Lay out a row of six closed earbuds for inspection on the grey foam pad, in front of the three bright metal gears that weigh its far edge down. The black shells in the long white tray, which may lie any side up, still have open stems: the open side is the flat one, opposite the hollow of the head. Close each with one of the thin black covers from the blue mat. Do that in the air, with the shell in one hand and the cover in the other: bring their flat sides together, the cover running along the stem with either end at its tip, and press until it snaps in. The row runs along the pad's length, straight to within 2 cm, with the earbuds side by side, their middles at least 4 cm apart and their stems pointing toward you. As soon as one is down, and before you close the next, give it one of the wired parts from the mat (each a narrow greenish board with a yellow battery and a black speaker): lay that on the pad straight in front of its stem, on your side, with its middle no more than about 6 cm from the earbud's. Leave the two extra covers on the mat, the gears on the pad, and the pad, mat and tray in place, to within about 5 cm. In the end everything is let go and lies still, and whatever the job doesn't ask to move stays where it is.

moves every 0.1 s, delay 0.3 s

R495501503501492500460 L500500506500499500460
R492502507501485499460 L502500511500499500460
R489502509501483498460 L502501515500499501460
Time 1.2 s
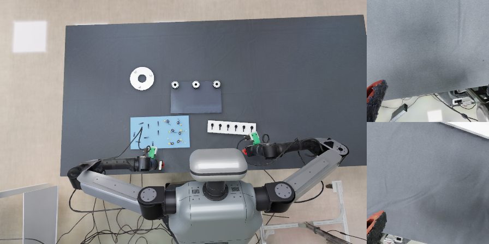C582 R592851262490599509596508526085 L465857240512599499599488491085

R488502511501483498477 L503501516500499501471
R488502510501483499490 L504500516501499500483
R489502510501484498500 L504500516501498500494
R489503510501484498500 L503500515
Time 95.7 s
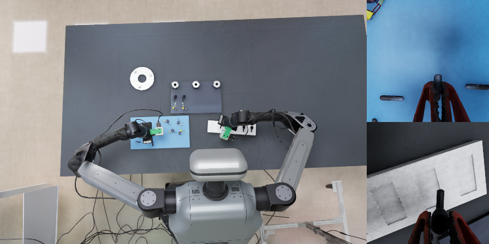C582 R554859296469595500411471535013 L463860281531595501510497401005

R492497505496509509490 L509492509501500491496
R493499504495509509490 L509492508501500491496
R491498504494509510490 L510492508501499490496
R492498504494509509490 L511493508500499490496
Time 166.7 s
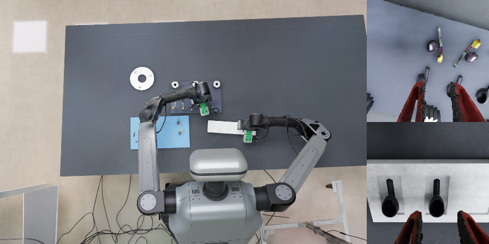C582 R587863293499600501400499506028 L525851325500600500403500475020

L497498501
L498498500
hold
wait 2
L497502499
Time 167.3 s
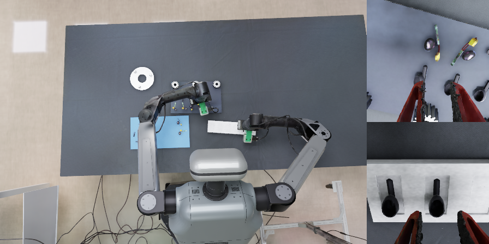C582 R587863293499600501400499506028 L524850325500600500403500474020

L486506496
L471512491500502501500
L455519486
L443524478499502501500
L434525470498503501500
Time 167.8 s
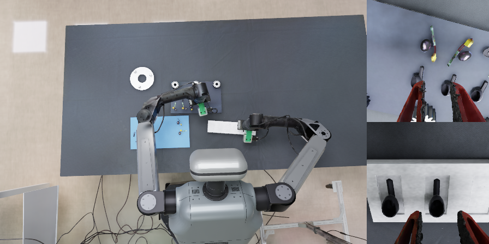C582 R587863293499600501400499506028 L520851324500600501403500476020

L428525461498503500500
L426522453499502500500
L426518446499502501500
L431513441498502501500
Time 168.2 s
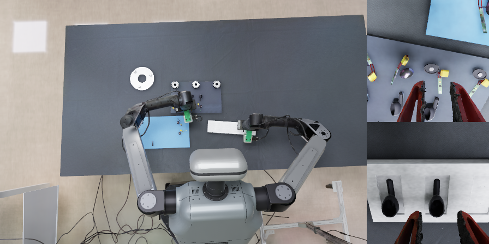C582 R587863293499600501400499506028 L495859310499600501401499483020

L438507438498502500500
L446502439499502500500
L455498444499502500500
L465497451
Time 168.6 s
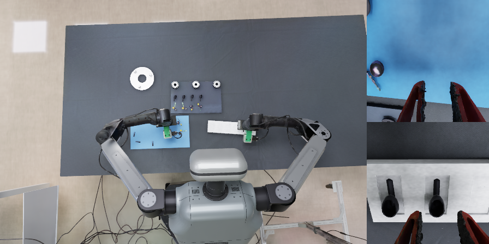C582 R587863293499600501400499506028 L475863291499600501401499488020

L475496462499501500500
L485498476
L493500489
L499501497
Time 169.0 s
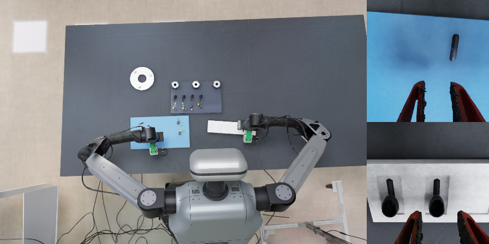C582 R587863293499600501400499506028 L461861272499600500400499491020

L502502498
L502502499
L502502499
L502501499
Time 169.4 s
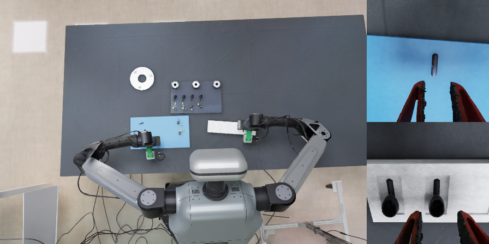C582 R587863293499600501400499506028 L460861270499600500400499491020

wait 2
R501501500 L500504499
R500502500 L500507500
R500502499 L500506499
R500502500 L500505500
R500502500500501500500 L500505501
R500503501 L501505501
R501503501 L501504501
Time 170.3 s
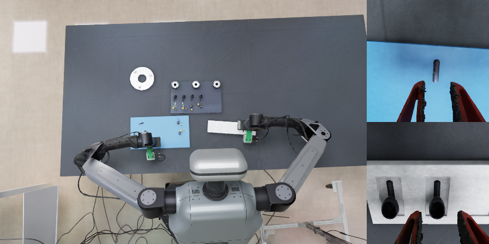C582 R587863293500600501400499506028 L460862269499600500400499491020

R501503500 L501504501
R501503501 L500504501
R500504501 L500505501500501500500
R500504502 L500505501
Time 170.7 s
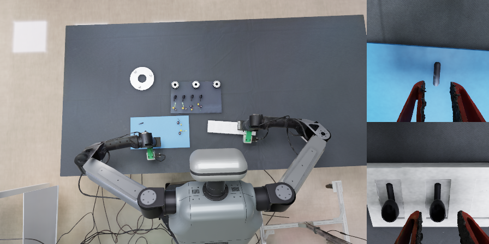C582 R587864292500600501400500506028 L460864269499600500400499491020

R500503501 L500505501
R500503501501501500500 L500504501
R500503502 L501503501
R500502501 L501503501
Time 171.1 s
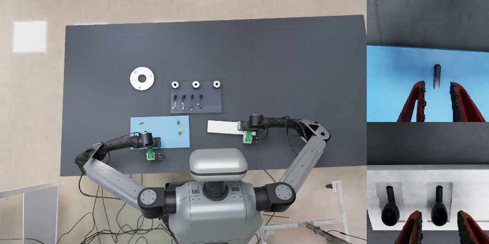C582 R587865292500600501400500507028 L460866269500600500400500492020

R499502501 L500504501
R499502501 L500503501
R499503501 L500503500
R499503501 L500503501
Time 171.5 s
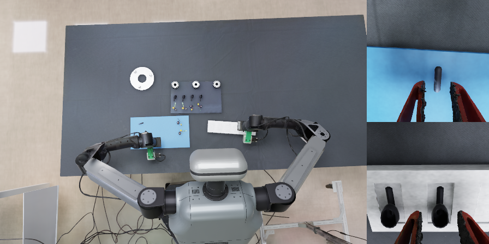C582 R587866292500600502400500507028 L460867269500600500400500492020

R500503501 L500503501
R500503502 L500503501
R500503502 L500504501
R500502502 L501503501
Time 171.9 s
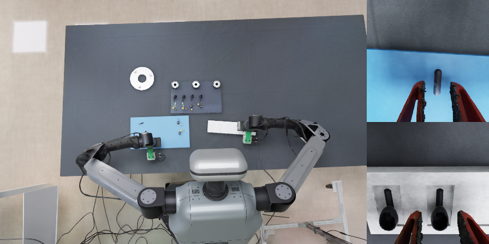C582 R587866292500600501400500507028 L460867269500600500400500492020

R499502501 L500503501
R499503502 L500504501
R500503502 L500503501
hold
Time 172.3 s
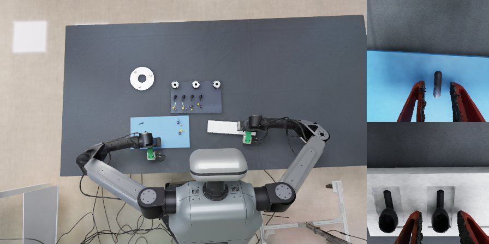C582 R587867292500600502400500507028 L460868269500600500400500492020

hold
hold
hold
hold
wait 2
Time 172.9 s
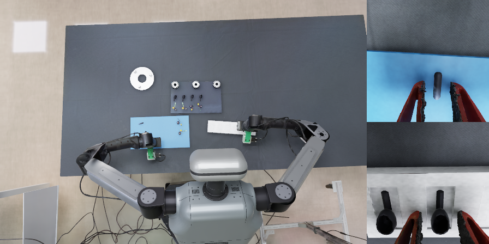C582 R587867292500600502400500507028 L460869269500600500400500492020

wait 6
R499500500500500500495 L500501500500500500495
R500500500500500500495 L500501500500500500495
R500500499500500500490 L500501500500500500491
R500500499500500500490 L499501500500500501492
R500500500500500500490 L499501500500500501494
R500500500500500500493 L499501499500500500495
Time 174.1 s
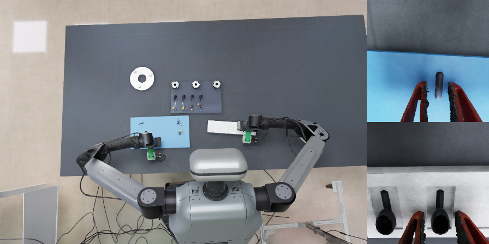C582 R587868292500600502400500507018 L460869269500600500400500493012

R500500500500500500494 L499501499500500500495
R500500500500500500495 L497501499
R499500500500500500495 L497501499
R500500500500500500505 L498501499
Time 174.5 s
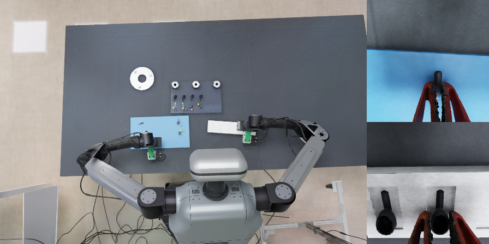C582 R587868292500600502400500507014 L461869270500600500400500493005

L498501499500500501505
hold
R499494500500500500490 L500495500500500500490
R498489500 L500489500
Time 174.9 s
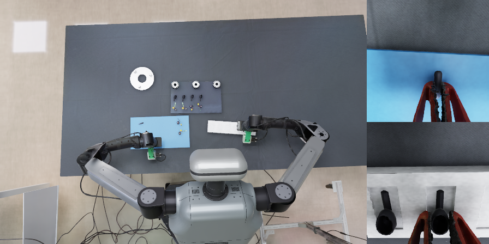C582 R587868292500600502400500507014 L461869270500600500400500493005

R496486501500502502490 L503485502500497498496
R494485503500504504490 L506482506501495495496
R492487504500506507490 L508483509501493492496
R491488505500508509490 L509484509501492491496
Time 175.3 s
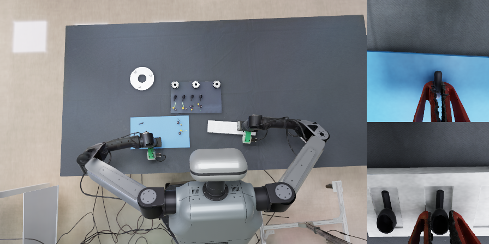C582 R586865292499600501400499509013 L461867269500600499400500491005

R491490505499509509490 L509486510501491491496
R490491504499509509490 L510487510500491491496
R490493505499509509490 L510488511500491491496
R491494505499509509490 L510490512500491491496
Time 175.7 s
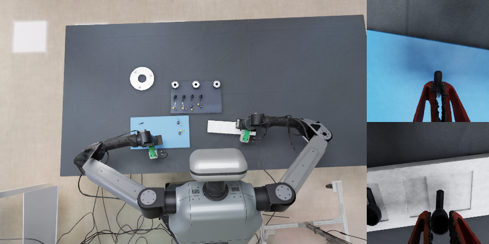C582 R581861293485599500403486520013 L466863271514599499403514479005

R490495505498509509490 L510491511499491491496
R490496506498509509490 L510491511499491491496
R490496507498509508490 L510491512499491491496
R491496506497509508490 L510491511498491491496
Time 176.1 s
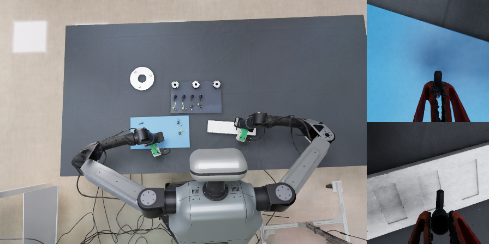C582 R576860293473596499408475531013 L470861274525597500408524468005

R490497506496508509490 L511491511498491490496
R491497506496508509490 L511492511498491490496
R491497506496509509490 L510492511497491491496
R490498505496509509490 L511492510497491491496
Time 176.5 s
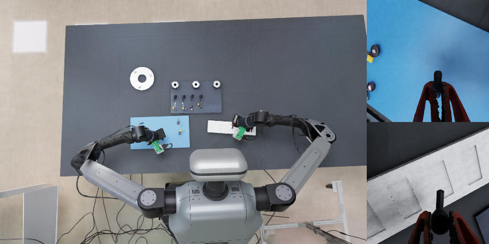C582 R570858295460592499416465542013 L475859277539592501417535457005

R490499504495509508490 L512492510497492491496
R490499503495508508490 L512492509496493490496
R489498504495507509490 L513492509495492490496
R489499504494508509490 L513493509495492491496
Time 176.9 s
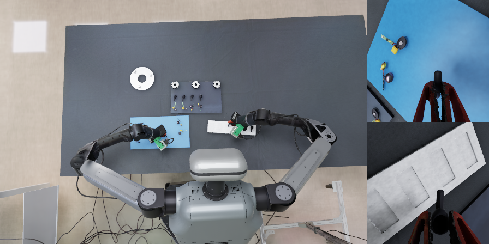C582 R564856297447585499429456555013 L480857282551586502430544443005

R489499505494508509490 L514493508495493490496
R489499504494507509490 L515493508495494490496
R488498503493506509490 L514493508495494490496
R487498503493506509490 L515493509495494490496
